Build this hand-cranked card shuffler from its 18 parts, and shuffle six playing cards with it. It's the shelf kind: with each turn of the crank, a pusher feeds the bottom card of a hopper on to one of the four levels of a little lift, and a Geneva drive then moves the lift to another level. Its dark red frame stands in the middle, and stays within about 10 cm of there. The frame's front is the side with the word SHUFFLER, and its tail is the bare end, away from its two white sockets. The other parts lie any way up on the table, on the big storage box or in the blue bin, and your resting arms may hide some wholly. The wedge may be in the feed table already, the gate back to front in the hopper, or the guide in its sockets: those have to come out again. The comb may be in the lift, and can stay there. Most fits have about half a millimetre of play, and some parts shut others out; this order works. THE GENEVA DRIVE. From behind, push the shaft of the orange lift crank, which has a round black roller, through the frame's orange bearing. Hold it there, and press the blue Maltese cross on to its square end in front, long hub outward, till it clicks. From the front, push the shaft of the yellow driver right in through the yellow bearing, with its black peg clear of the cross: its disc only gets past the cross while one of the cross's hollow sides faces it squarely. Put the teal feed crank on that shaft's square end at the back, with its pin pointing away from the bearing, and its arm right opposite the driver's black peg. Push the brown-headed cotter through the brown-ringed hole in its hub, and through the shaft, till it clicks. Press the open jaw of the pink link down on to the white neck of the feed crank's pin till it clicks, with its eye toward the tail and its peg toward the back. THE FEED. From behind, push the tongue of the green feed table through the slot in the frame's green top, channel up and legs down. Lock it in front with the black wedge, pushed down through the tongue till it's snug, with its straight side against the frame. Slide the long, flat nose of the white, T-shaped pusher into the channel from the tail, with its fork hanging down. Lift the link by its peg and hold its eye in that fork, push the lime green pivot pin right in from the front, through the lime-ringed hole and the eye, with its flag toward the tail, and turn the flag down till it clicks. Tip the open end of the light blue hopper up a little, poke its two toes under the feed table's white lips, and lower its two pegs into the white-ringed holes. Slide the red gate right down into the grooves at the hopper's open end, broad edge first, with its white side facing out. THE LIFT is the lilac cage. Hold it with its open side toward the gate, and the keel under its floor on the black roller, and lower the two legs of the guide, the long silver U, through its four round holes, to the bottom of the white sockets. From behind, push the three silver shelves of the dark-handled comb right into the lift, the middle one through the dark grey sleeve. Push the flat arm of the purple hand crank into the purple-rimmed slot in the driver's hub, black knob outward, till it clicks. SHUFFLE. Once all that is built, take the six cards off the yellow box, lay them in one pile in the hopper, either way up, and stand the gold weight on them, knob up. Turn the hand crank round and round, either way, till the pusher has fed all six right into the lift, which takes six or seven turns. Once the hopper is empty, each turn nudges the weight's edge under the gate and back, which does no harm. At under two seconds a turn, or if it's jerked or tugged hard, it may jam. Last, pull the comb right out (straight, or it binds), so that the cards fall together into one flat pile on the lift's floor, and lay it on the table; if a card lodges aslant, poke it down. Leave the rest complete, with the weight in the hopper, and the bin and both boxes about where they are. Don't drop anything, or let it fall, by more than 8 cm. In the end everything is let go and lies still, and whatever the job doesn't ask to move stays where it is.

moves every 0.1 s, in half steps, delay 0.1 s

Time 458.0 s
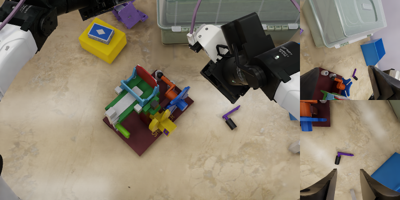C570 R550674323483591538566482573042 L485647367568540561565429473090

R669542409454480455500 L463578625542548506500
R663542399449478459500 L456588617545548506500
R651546386446480469500 L449602604546544504500
R639548379443482474500 L445610595546540502500
R607552389450486483500 L453618572542534502500
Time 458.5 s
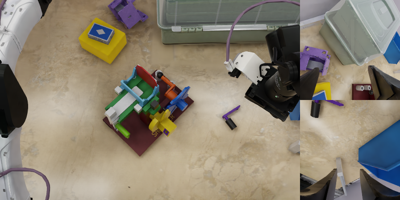C570 R580684310504599514558486581042 L476664393580531552558440445090

R579550404458488489500 L461616556540528501500
R545536429471490496500 L486594526530522500500
R527524449479492498500 L510568507523518499500
R515508467487494500500 L520538497516514500500
R510500476491496500500 L520528492512510499500
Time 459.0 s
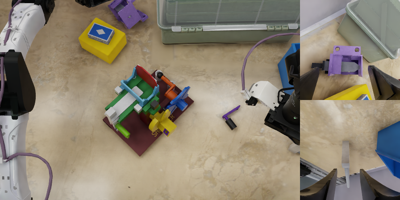C570 R591694298509600496553499585042 L470683402585524547552449432090

R510496478491500500500 L519534490504508500500
R510494478491500500500 L521542486500508500500
R509494475491500500500 L519536485500508500500
R509494475491500500500 L518534487500508500500
R506494476491502500500 L516534488498508499500
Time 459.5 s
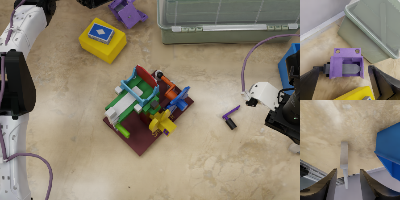C570 R592694298509600496552498585042 L471684403585522547552452429090

R502494479491500500500 L514530487498508499500
R500496482492500498500 L514530487498508499500
R501498489 L514532487497506501500
R500498496 L513530489497506501500
L509526491
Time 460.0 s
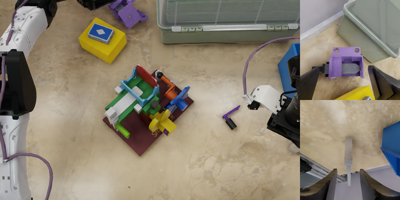C570 R592694295509599492552502585042 L472685402586522546550452428090

L505516496
L501508498
hold
L497496501
L497496501
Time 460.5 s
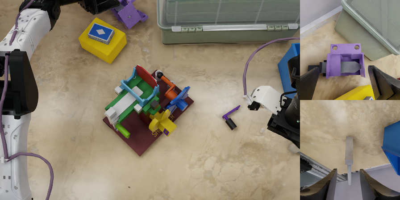C570 R593694295510599492553502585042 L473688401587523544549451428090

L497496501
L497496501
L497496501
L497496501
L497496501
L497496501
L497496501
L497496501
L497496501
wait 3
R501504503 L502498501
R502506505 L504500502
R503516506504500502500 L506502501503500499500
R503526506504500500500 L509504500
R503536504 L512506499
R504542497 L517508498
R505542496 L521506500
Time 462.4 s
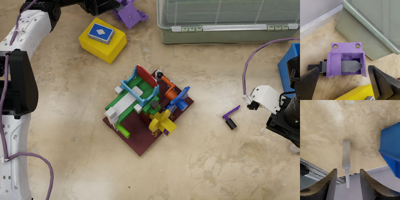C570 R593696296510599495553499585042 L473689401587522544549451428090

R506542497 L525508500
R505534496 L522504501
R506532494 L520506501
R505528491495500502500 L518510500
R506528489495500502500 L514510503
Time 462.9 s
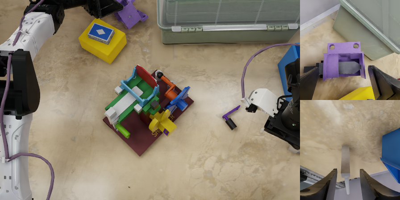C570 R593700297510599496553498585042 L475691400588522543548452426090

R504526488493500501500 L517512502
R502526488493498501500 L520512501
R502522488493498501500 L518514500
R502518488493498501500 L518514500
R501516489493498501500 L515512501
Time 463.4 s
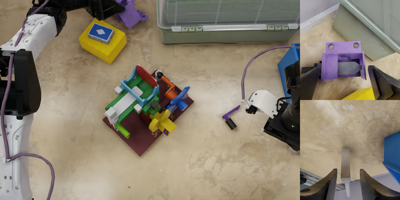C570 R593702296510599496554498584042 L477692399588522543548453426090

R501514489493498501500 L512510504
R501514489493498501500 L510510503
R501514489495498502500 L510508503
R501512489495498502500 L510508503
R502508492 L510508503
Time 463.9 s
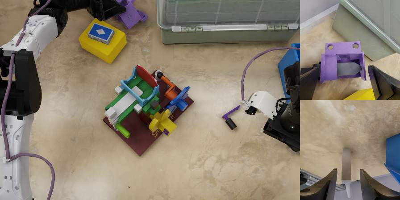C570 R593703295510599494554500584042 L477693399587521543548453426090

R501504498 L510508503
L508510502
L506510501
L502510501
L500510500
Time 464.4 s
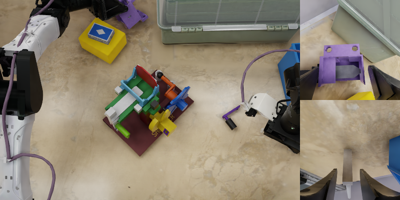C570 R594704295510599493553501585042 L479692400587521544549453426090

L498510499
L498508499
L498504499
hold
hold
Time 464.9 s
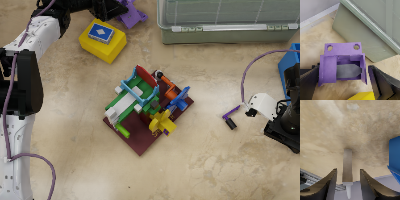C570 R594704295510599493553501585042 L479694400587522544549452427090

hold
R500500500500500500460 L498498499500500500460
R500500500500500500460 L497498501500500500460
R500500500500500500472 L498498499500500500460
R500500500500500500485 L500498500500500500460
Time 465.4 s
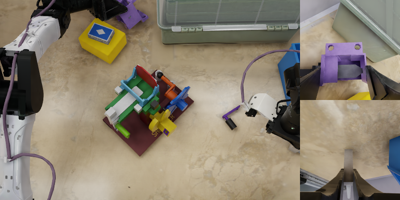C570 R594704295510599493553501585016 L479694400587522544549452427078

R500500500500500500484 L500498500500500500460
R500500500500500500484 L500498500500500500460
R500486496497500501490 L491490500
R500472491 L482482500497500501490
R499460497 L473470504500500500490
R498448504502500501490 L470458505
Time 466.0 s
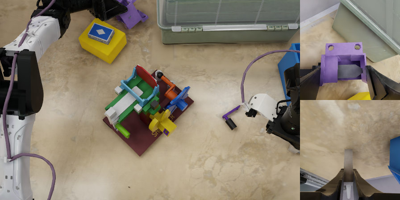C570 R594704294509599492553502585016 L479694400587522544549452427078

R502448510 L470458505
R503456511506500497490 L473458504
R506464506505500496490 L481460506
R505468503 L489460503507502499490
R506470506505500496490 L491460504507502499490
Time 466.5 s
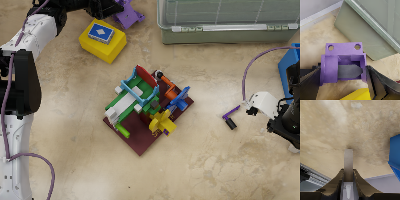C570 R593702294507599492553504585016 L476694400587524544550450429078

R505470507505500496490 L491460504507502499490
R505472507505500496490 L491460504507502499490
R506480506 L491462504510502498490
R504492500 L496466503510502498490
R505498498 L500472500507502499490
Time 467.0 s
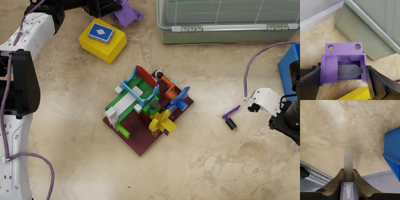C570 R593698295507600494553501585016 L475692400587523544550450429078

R505500498 L504474500507502499490
L506474501507502499490
L504476502507500499490
L504478502
L504482502
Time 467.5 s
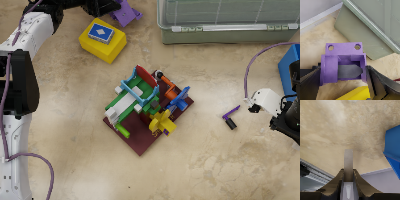C570 R594698295509599493553501585016 L474691400587523544549451428078

L504494502
L503506499
L501516498
L501518498
L501518498
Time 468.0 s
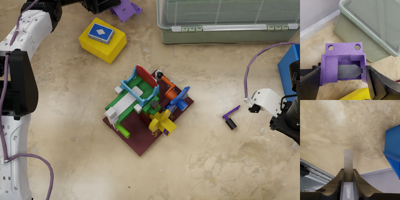C570 R594697295509599493553501585016 L474687401587520545549454426078

L499518497
L498516499
L498514499
L500510500
L500510500
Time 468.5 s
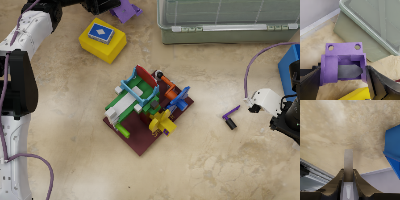C570 R594697295509599493553501585016 L474688400587521545549453426078

R498486499 L495496497
R497468496497500501490 L489482492
R493430510504504505490 L484456483498498504490
R486396522512506507490 L484426471501498507490
R474378536527508512490 L486392463505494512490
R463374539536512517490 L488372459510492515490
R449382541543512525490 L504372446514490521490
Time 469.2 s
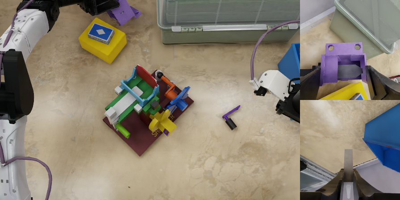C570 R593683303508600505554492584016 L474681396586524545551452428078

R440388545548514530490 L521386432512488524490
R429392557552512534490 L539412414509486530490
R420390569556510539490 L559430402507486533490
R416388577561508544490 L572446395508488536490
R411386586564506546490 L568458394510486537490
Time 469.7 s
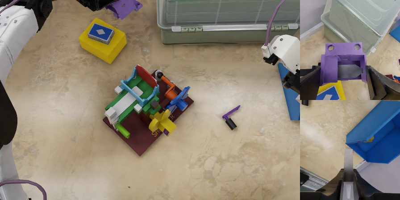C570 R586662311497594533563477574016 L479658381579531553561467428078

R411386586563502547490 L563476395510484537490
R408382587561498546490 L555490396510480537490
R411384582557496546490 L560504396512482536490
R411386577555494545490 L562512397513482534490
R405380576556492548490 L561524408514486528490
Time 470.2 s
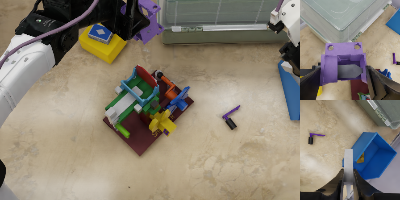C570 R575647322482580557572472563016 L495651357571541558568485428078

R398372577557490551490 L558528420516486522490
R386356578558486556490 L544544439512488516490
R377344577560482562490 L537550456513490509490
R372344575556478564490 L518540480512492504490
R367348572554476565490 L504526500512492499490
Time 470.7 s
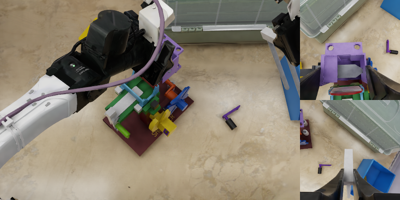C570 R561633331465560572578477558016 L507662337565549558569496428078

R359356565548472564490 L500504513513492498490
R353358560545472565490 L500492516514494496490
R347364550541468563490 L501484514512494495490
R345368540540468560490 L502482513511496497490
R347390527535470553490 L503480511509496496490
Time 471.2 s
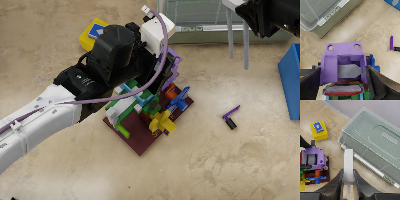C570 R541621341445538574578493562016 L507667336563549560570497429078

R351408520532472546490 L503480511509496496490
R377420509528476537490 L503482511508498498490
R407430505525482529490 L503484511508498498490
R442434503524488522490 L504486509506498497490
R461434504524492519490 L503488506
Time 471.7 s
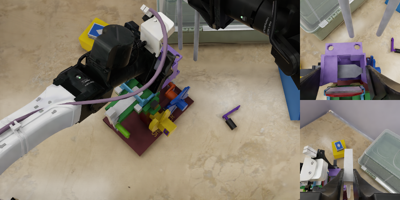C570 R520619343432527569572503570016 L507666337563547562571498429078

R470436505525492518490 L503492504
R472438506523492517490 L502496501
R471438503523490517490
R470440502523490517490
R472440501523490517490
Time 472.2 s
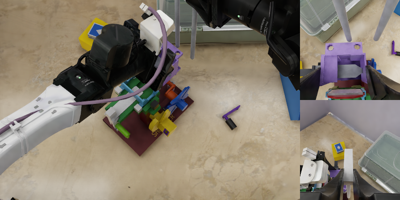C570 R519617343433525570573503569016 L507665338563545563571499430078

R477446501522490514490
R483456502517492511490
R491466504514496508490
R495476504511498506490
R498484504508500502490
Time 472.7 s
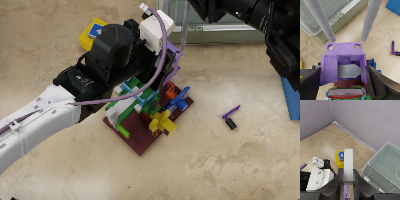C570 R516612343429516568569502572016 L507665338563545563571499430078

R501492503
hold
R502504501
R502504501
R502504501
R502504501
R502504501
R502504501
R502504501
R504504502
R504504502
R502504501
R502504501
R502502501 L500504500
R499502502500500500490 L500506500
R498506499 L498510499
R496510498502500501490 L496514498
R494518494 L496520495502500501490
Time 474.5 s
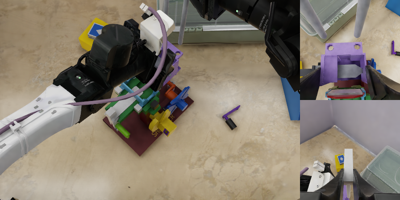C570 R516610344428513568569501572016 L507665338563545563571499430078

R493526492502502501490 L496520495
R491526486 L497516496
R495514484506502506490 L498510499
R497502480508502506490 L497506501
R499492477511502508490 L497506501
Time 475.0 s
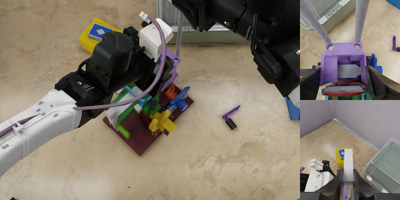C570 R513620343429519568569502572016 L506670336562547562571499430078

R500480479511500508490 L499502502
R500478482511500508490 L499504502
R502478488510500507490 L496506503
R502484488510500507490 L497508501
R503488486508500506490 L496508500
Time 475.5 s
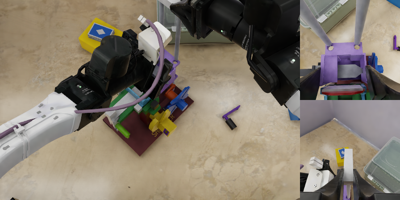C570 R513622342429517569570501572016 L505671335563546563571499430078

R501490485508500506490 L498502504
R501488485508500506490
R503488486508500506490 L498500504
R503490486506500506490 L498500504
R504488488504500505490 L498500504
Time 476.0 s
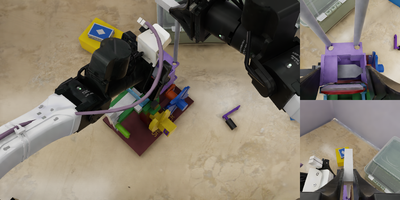C570 R512624342429516569570501572016 L505672335563546563571499430078

R504488488504500505490
R504488488504500505490
R502488488504500505490
R502488488504500505490
R502488488
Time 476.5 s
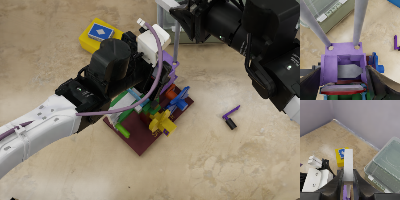C570 R513624341429515569570501571016 L505672335563545563571499430078

R502488492
R501490498
R500492500
R499496502
hold
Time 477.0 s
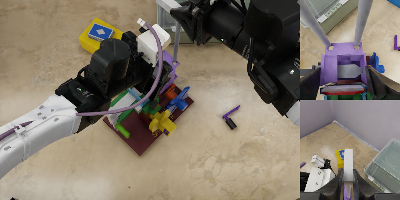C570 R513623340429513569570500572016 L505672336563545563571500430078

hold
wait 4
R500504500
R501504498
R501504498
R502504496
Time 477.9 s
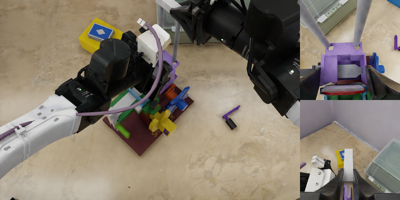C570 R513623340429513569570501572016 L505672336563545563571500430078

hold
R502500496
R502500496
R501502498
R501504498
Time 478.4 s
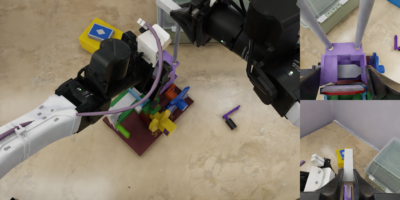C570 R513624340429514569570501572016 L505672336563545563571500430078

R501504498
R501506498
R501506498
R501506498
R501506498
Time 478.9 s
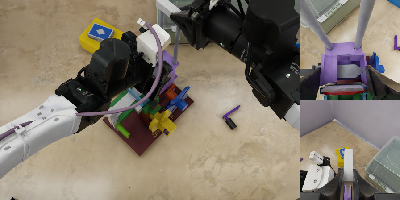C570 R513626340429514569570501571016 L505672336563545563571500430078

R500506500
R500508500
R500506500
R499506502
R499506502
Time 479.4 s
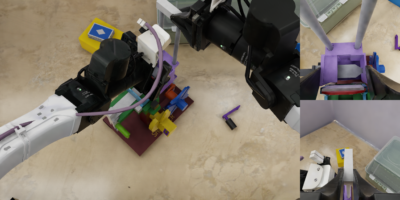C570 R513626339429513569570501572016 L505672336563545564571500430078

R499506502
R499506502
R499506502
R499504502
R500504500
R500504500
R500504500
R500504500
R500504500
R500504500
R500504500
R500504500
R500504500
R500504500
R500504500
hold
R500504500
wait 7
R499506502
R499510502
R499516502
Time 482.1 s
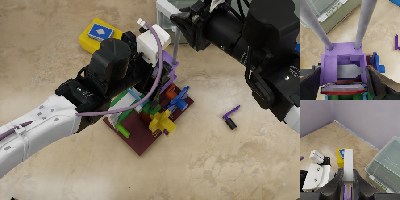C570 R513626339429512569570501572016 L505672336563545564571500430078

R499522502
R500520500
R502516501
R500508500
R499506502
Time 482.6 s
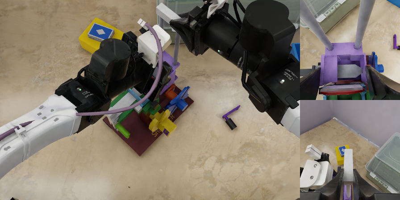C570 R513631340429514569570501571016 L505672335564545562570499429078

R499506502
R499506502 L498500504
R499504502 L498500504
R499504502 L498500504
R499504502 L498500504
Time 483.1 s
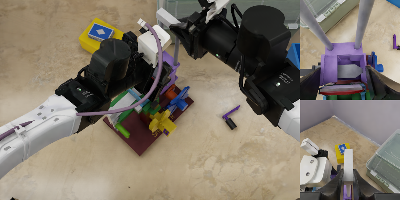C570 R513635340430515569570501571016 L506672335564545562570499429078

R499504502 L498500504
R499504502
R499506502
R499506502
R499510502
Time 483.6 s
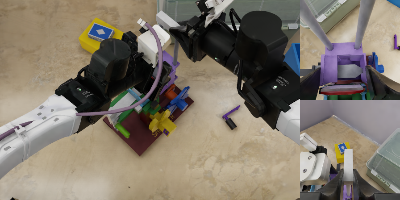C570 R513637340430514570570501571016 L505672335563545563571499429078

R499510502
R499512502
R501518503
R502524501
R502526501
